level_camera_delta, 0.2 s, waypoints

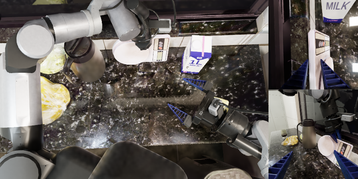R 148 834 188, -85 -1 52, 52 0 85, 102. L 62 911 423, 40 90 19, 4 19 -98, 32. Camera 1063, 0 97 23, 100 0 0

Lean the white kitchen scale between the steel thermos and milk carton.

R500500500500500499501 L501476496500500500509
